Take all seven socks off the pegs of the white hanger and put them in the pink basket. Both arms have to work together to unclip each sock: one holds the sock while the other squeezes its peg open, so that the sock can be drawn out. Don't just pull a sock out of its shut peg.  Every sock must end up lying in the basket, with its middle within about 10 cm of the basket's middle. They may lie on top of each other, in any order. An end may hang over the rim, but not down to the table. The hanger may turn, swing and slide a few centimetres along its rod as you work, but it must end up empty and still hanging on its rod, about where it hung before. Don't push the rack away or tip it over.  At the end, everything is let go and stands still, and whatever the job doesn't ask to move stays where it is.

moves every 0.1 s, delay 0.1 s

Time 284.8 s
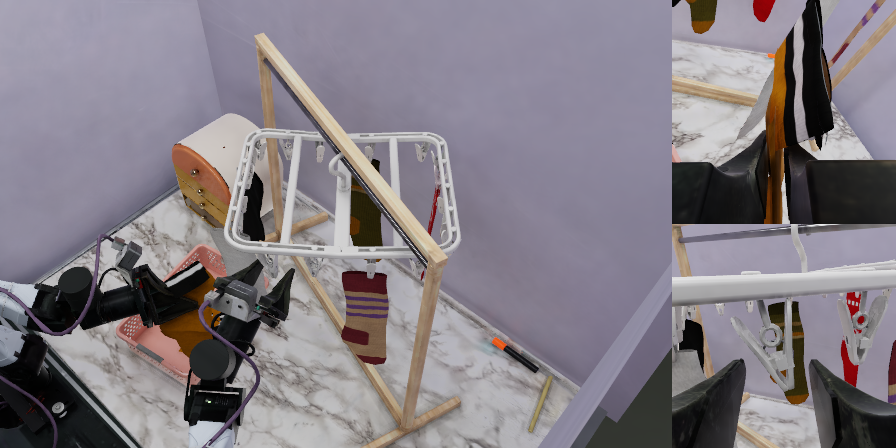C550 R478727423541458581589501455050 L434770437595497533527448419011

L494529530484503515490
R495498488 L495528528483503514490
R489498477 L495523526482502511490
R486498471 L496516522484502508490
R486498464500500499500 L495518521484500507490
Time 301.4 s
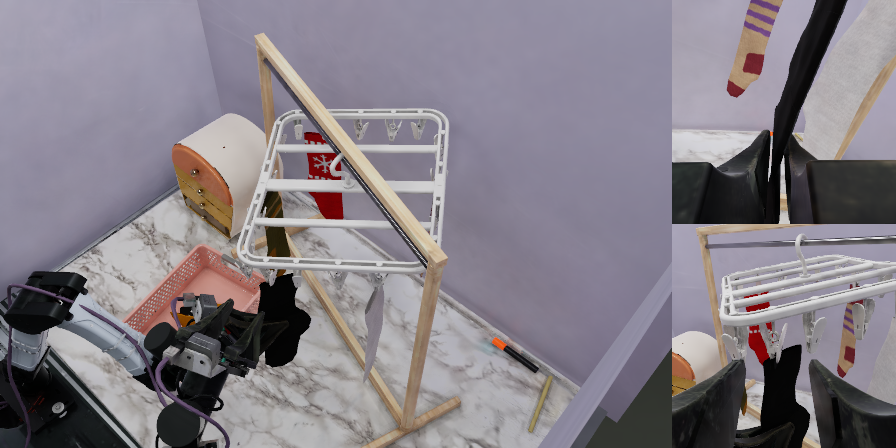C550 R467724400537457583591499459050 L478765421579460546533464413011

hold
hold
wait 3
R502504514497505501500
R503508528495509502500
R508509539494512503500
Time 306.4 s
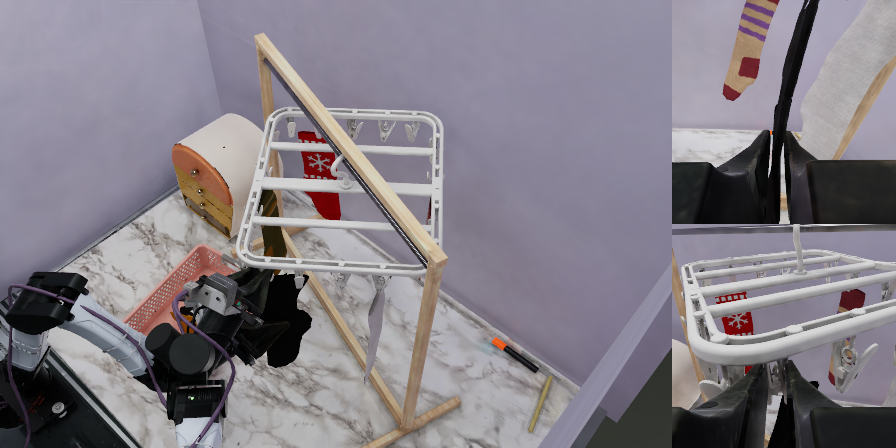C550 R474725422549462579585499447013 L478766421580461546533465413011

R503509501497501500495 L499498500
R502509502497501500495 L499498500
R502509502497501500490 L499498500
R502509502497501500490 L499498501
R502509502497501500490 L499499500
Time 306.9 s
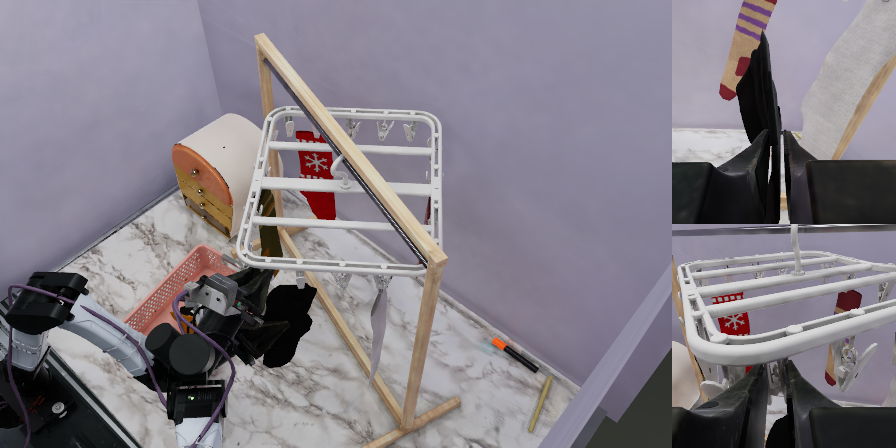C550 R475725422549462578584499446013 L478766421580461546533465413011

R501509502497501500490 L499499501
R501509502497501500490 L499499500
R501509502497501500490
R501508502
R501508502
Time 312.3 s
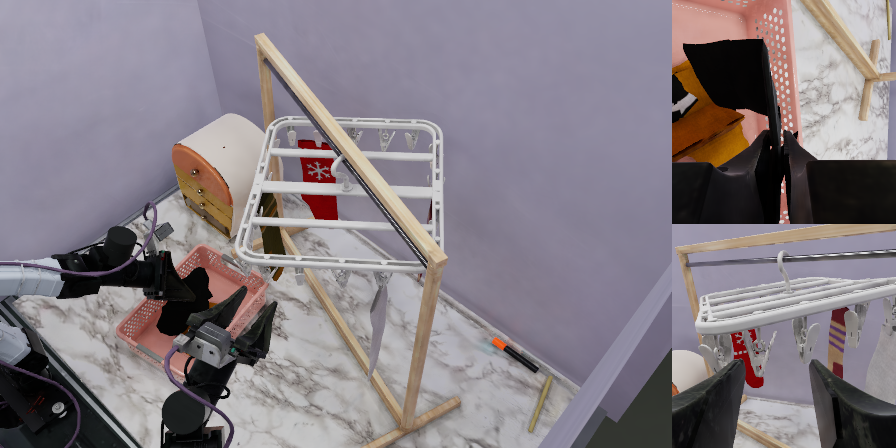C550 R474719401543453577588503453050 L426808464583549528556429458011

R500523508491492498500 L506512516493496497490
R495526516490493500500 L508506515495496496490
R496526518490496501500 L508506515496496496490
R499527517490498501500 L507505514497496497490
R501525515490500501500 L507500513499496496490
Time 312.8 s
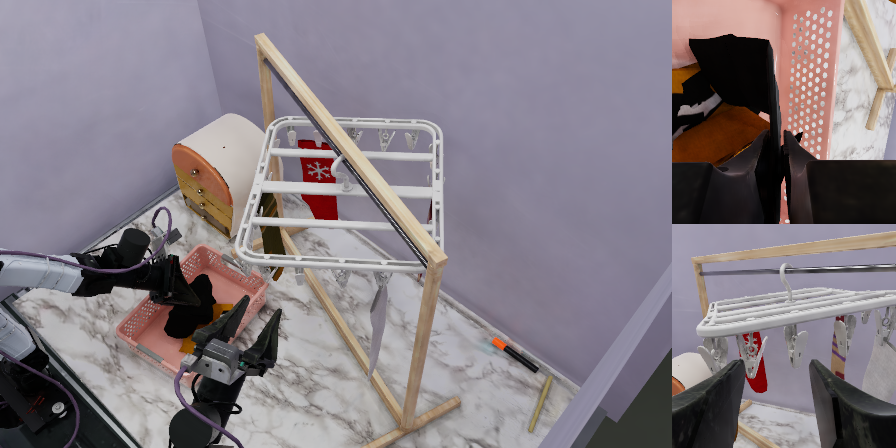C550 R474717397536450579591502459050 L427819467579556525561427470011

R502525514490501501500 L506500512499496497490
R502522513492501501500 L504500512500496497490
R502515508494501501500 L503501513500496498490
R502507503 L503501513500496498490
R502498498 L503502513500496499490
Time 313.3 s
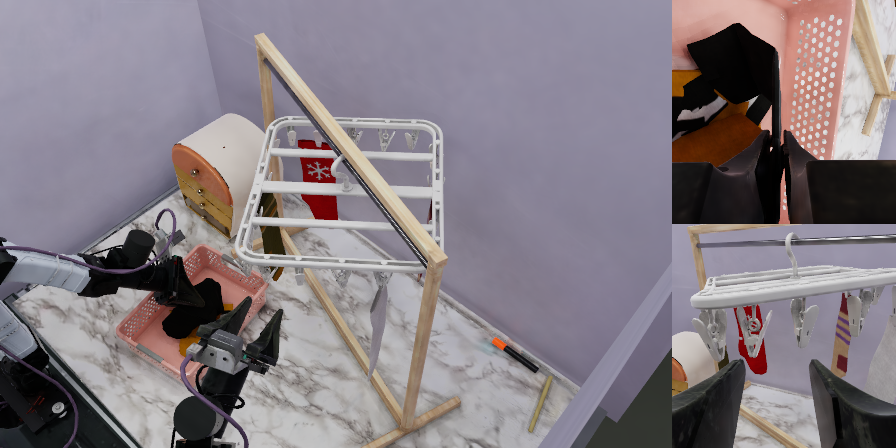C550 R475725402536459584592498460050 L428822469579556525561425475011

R502495496 L502499512500497499490
R502495497 L502495511501497498524
R501495497 L503492510502497497524
R501496498 L503490509502498497521
R501495498 L504490509503498497500
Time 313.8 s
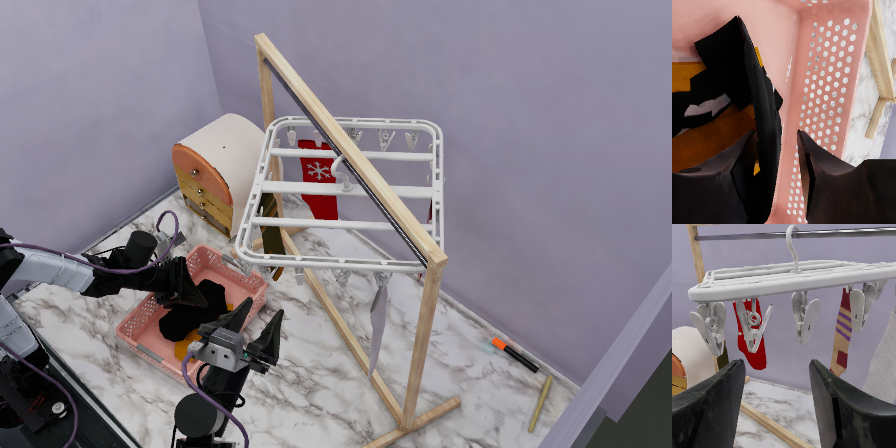C550 R475725402537460584591498459050 L428824470578558525562425477034

R501495498 L504490509503498497500
R500495498 L504491508503498497500
R500495498 L503491507502499498500
R500495498 L503492506502499498500
R500496499 L503494505
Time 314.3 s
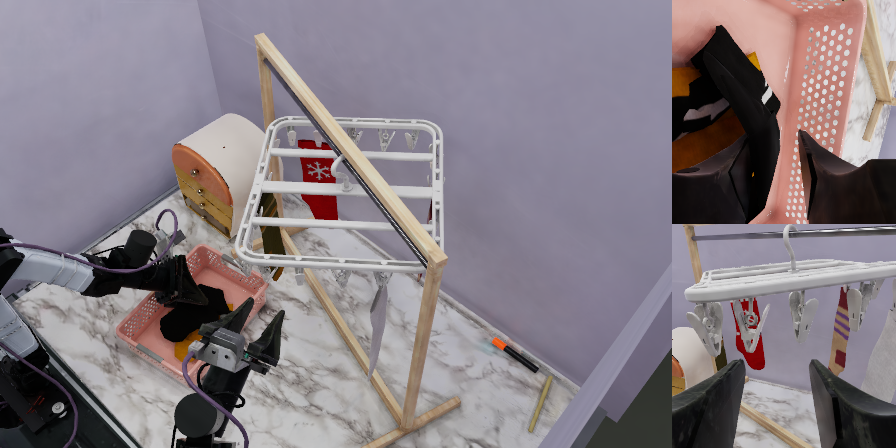C550 R475725402537460584591499459050 L428823471578556526562425477034

R500496499 L502495503
R500496499 L502496502
R500496499 L501498501
R499497499
R500497499
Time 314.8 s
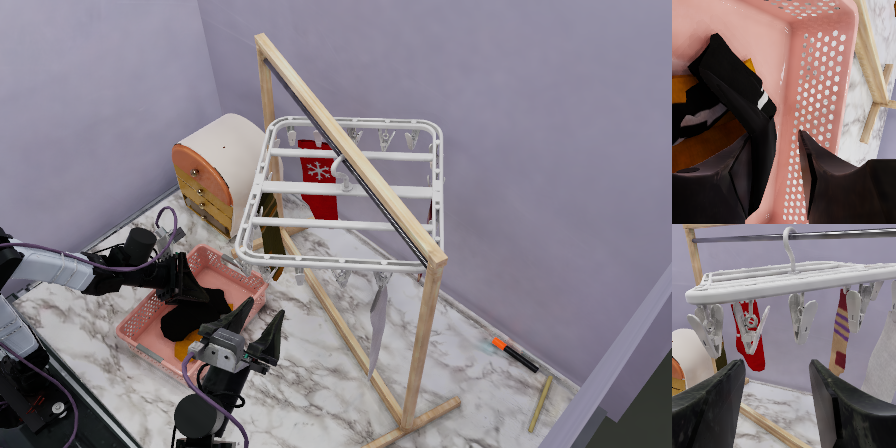C550 R475725402537459583591499459050 L429822472579555527561424476034

R500498499
hold
hold
hold
hold
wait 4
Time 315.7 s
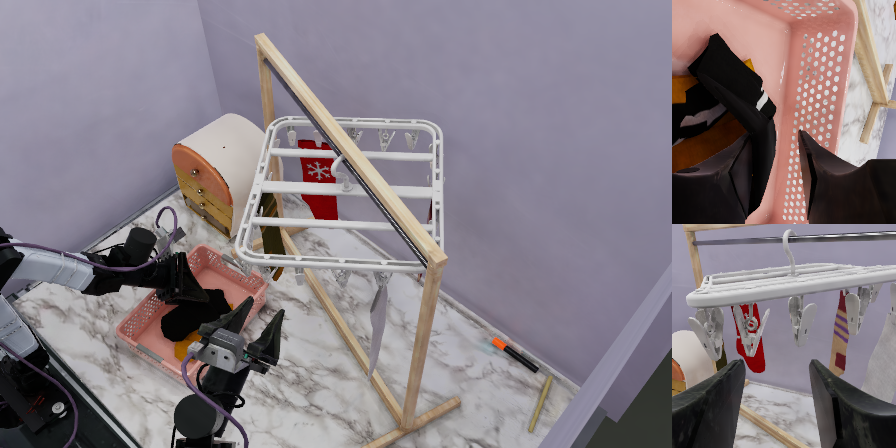C550 R475724402537459583591499459050 L429822472579555527561424476034

hold
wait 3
L490481493504502500505
L480462486508503500505
L479451485515506500511
L482452486520508501508
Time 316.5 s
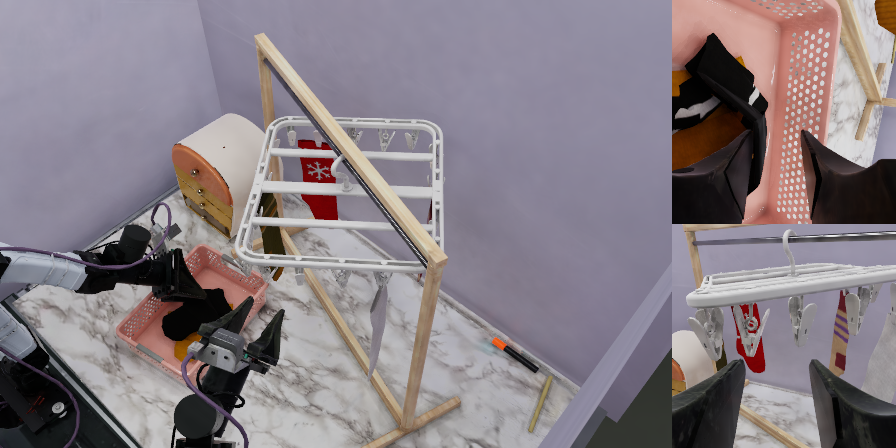C550 R475724402537459583591499459050 L426810470582549530556423470040

L490475490521508504511
L496493493521508506506
L502500494522507504509
L504497496524506501506
L507494497527504498509
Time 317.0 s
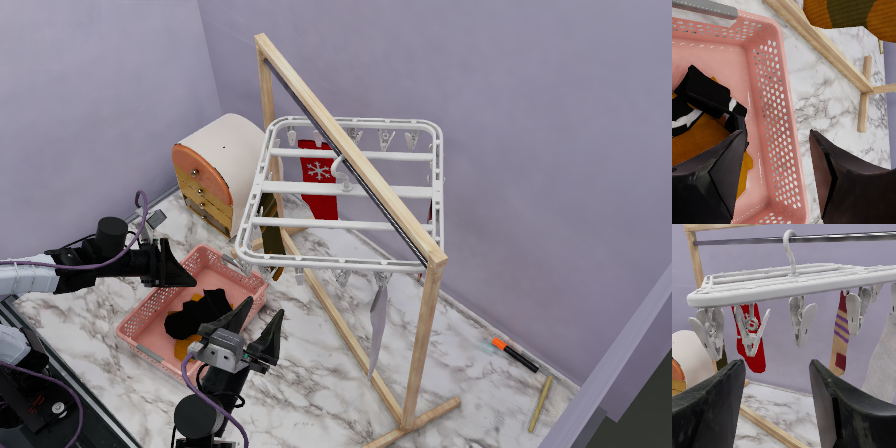C550 R475724402537458583591499459050 L426799468586538534551433446055

L508494497528503496505
L509494498528501495506
L510492500528500495500
L512488501529498494500
L513486501529496494500
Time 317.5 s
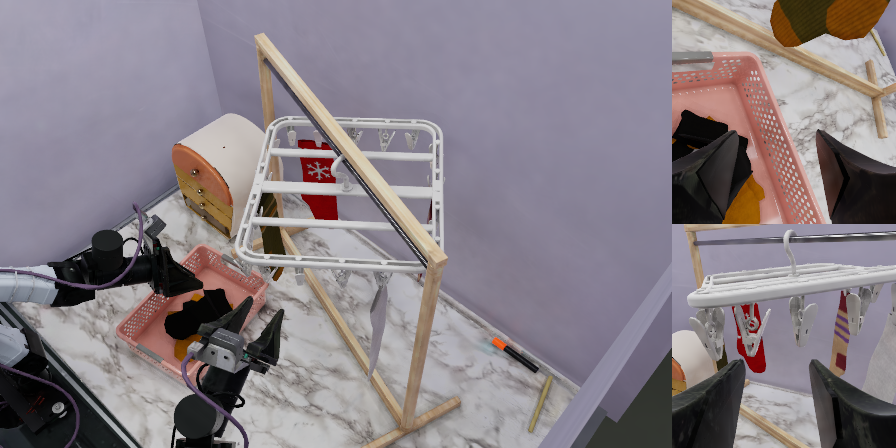C550 R475724402537458583591499459050 L430794466589522539544447428062

L515486501528494494500
L515485502528492495500
L516482502527489495500
L517480502527487495500
L520477502526485494500
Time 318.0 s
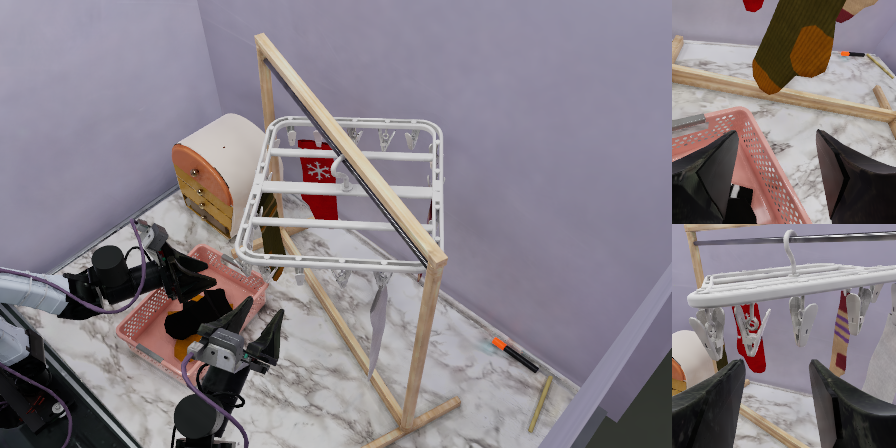C550 R475724402537458583591499459050 L439785463589498546544471415062

L522471503526483493500
L525462504526482492500
L525457503526481490500
L524457502525480491500
L524461501524479492500
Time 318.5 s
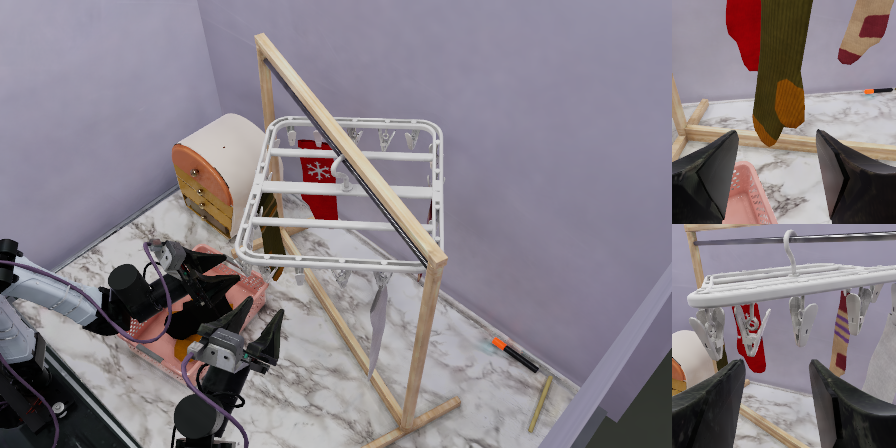C550 R475724402537458583591499459050 L450777461581478555554490416062

L513474502517484495500
L503485503511488498500
L495495504506493500500
L496500503503495501500
L499504501502498503500
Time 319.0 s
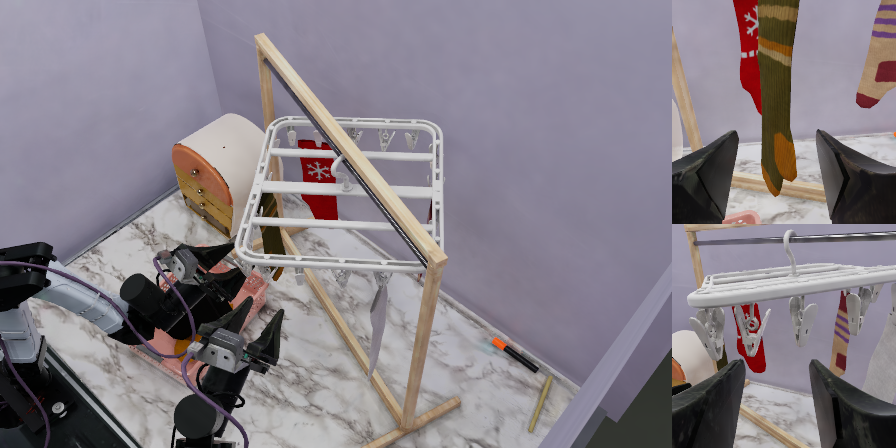C550 R475724402537458583591499459050 L455767460569462561565497424062

L501506500502499504500
L502507499502500504500
L503507499501500503500
L503506498
L503506498
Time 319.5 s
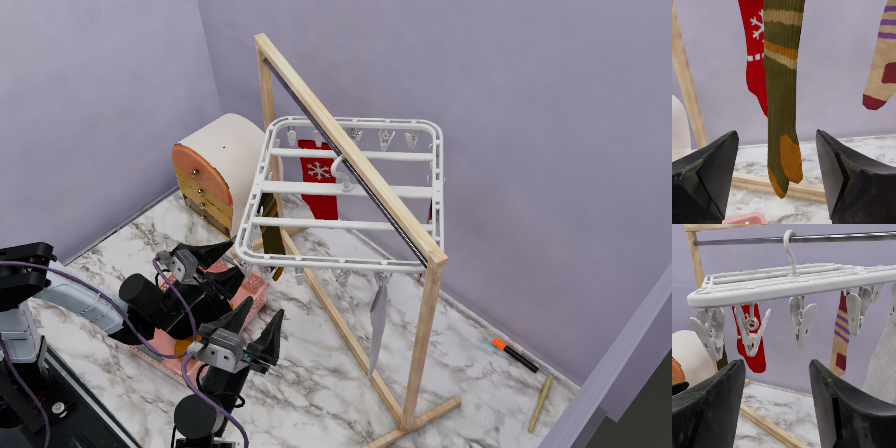C550 R475724402537458583591499459050 L455768461569462562567500425062

L501503499
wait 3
L510498511
L517495521
L523493527
L518496522
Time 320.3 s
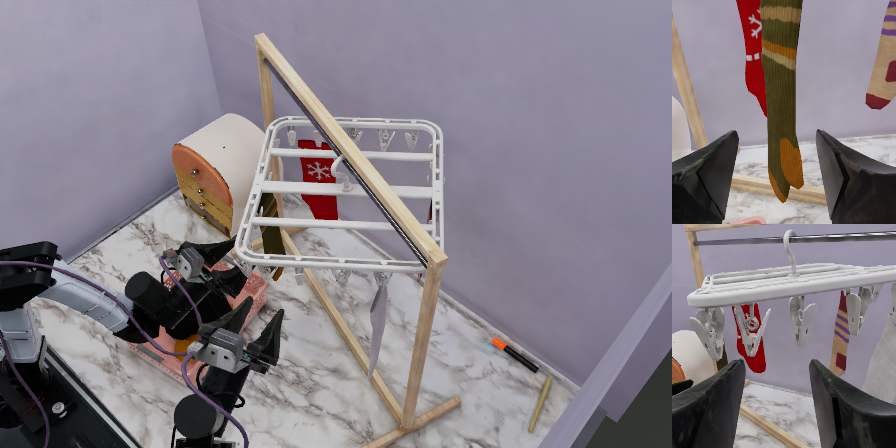C550 R475724402537459583591499459050 L458767465568462563568501427062

L518498516499503501500
L518499510499504501500
L519496510499504500500
L516497511
L513498510
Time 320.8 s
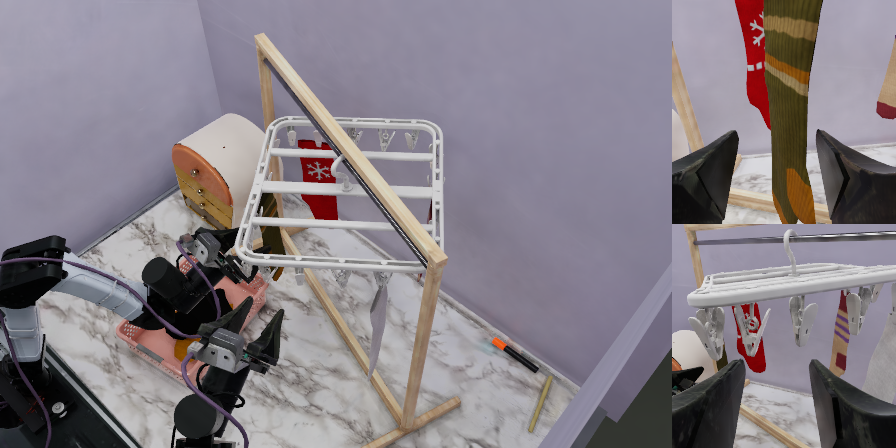C550 R475724402537459583591499459050 L464766471569463563568502427062

L512498508
L511498507
L510497507
L510497508
L508497507
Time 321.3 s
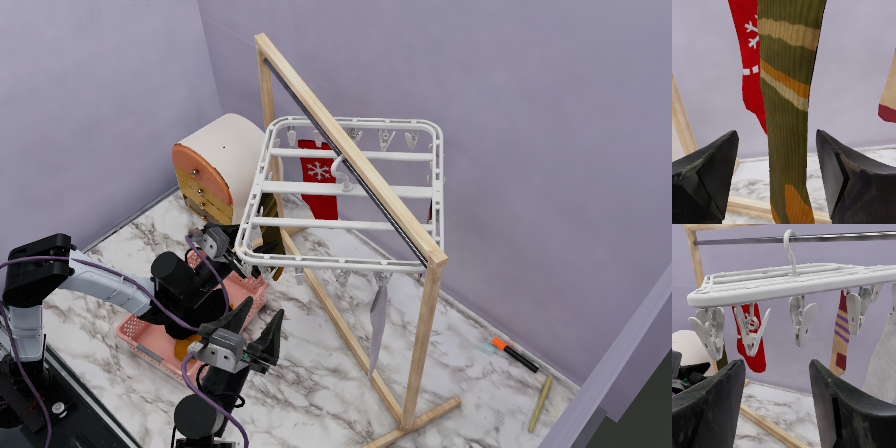C550 R475724402537459583591499459050 L467766473569464562567502426062

L506498505499502499460
L503499503499502499460
L503498502499502498460
L502498502499502498476
L502498503499501498480
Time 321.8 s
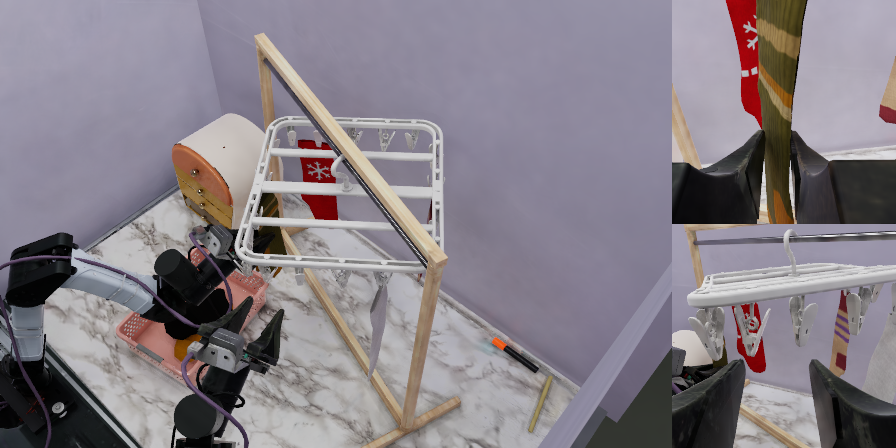C550 R475724402537459583591499459050 L468766474570464562567502426015

L502497502499501498489
L501497502500501499489
L501498500500501499489
hold
hold
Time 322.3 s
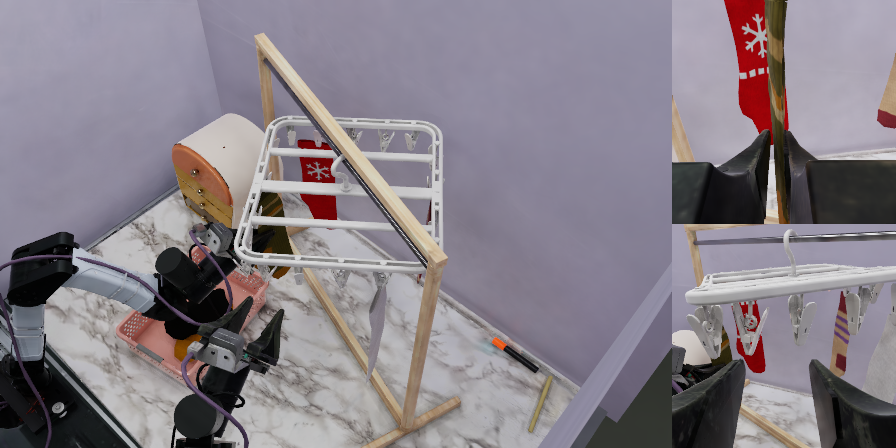C550 R475724402537459583591499459050 L469765474570463561566501425011

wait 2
L496494490
L493487480500502500490
L491482470500503499490
L487476464499503498490
L485475462499503497490
L484480464498502497490
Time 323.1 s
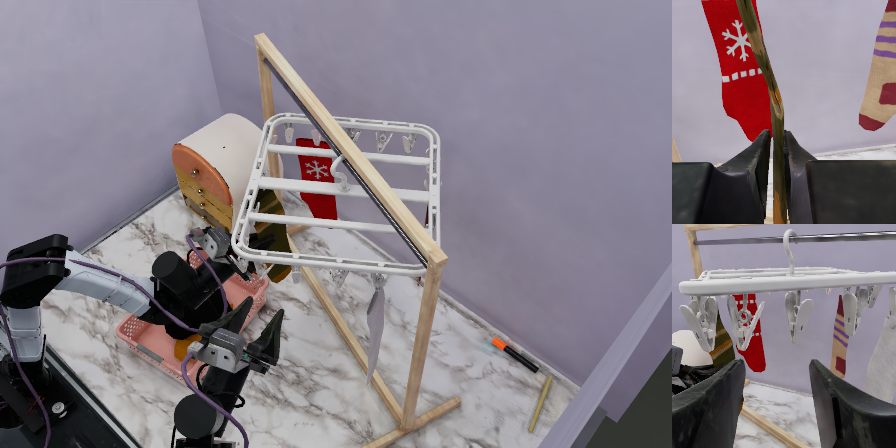C550 R475724402537459583591499459050 L469760465573462557562499421011

L487491468498502499490
L491501469497501500490
L494506469496502500490
L495505469496502499490
L498507468495503497490
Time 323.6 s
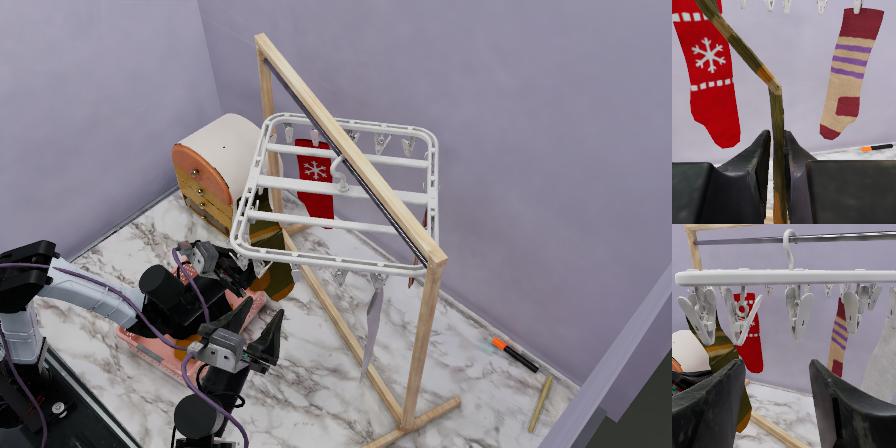C550 R475724402537459583591499459050 L470757451575461553556495417011

L500509467494504496490
L506513466492505494490
L513517464490506494490
L519518465489507493490
L520512468489508492490
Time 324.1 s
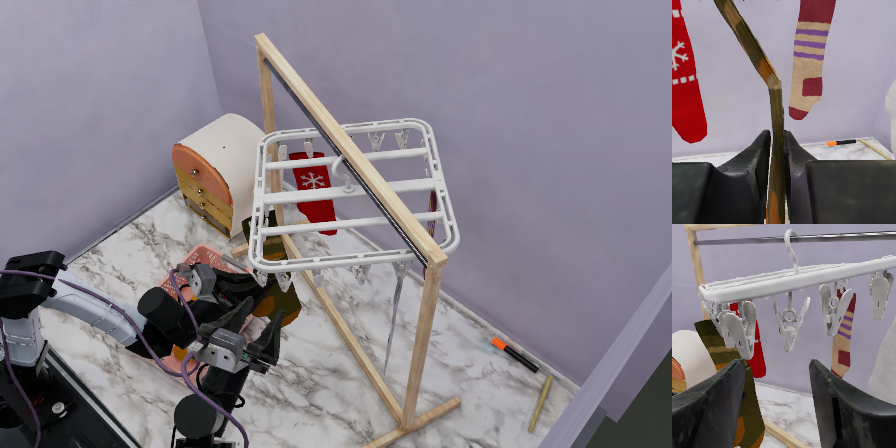C550 R475724402537459583591499459050 L474762438578462550549486414011

L513504477490506492490
L510500483491505492490
L509499485491504493490
L511499485492504493490
L507502488494503496490
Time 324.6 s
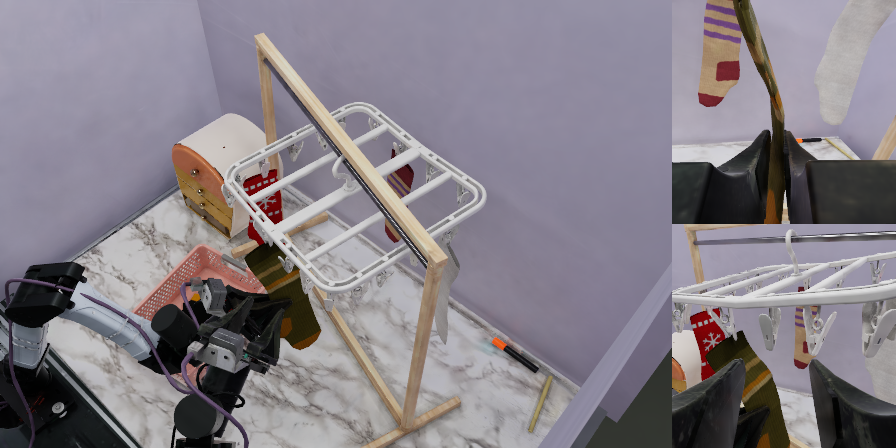C550 R475724402537459583591499459050 L480763431578460548541475412011

L506504490494503497490
L505503492495502497490
L506501492495502496490
L506502491495502497490
L503503492496502498490
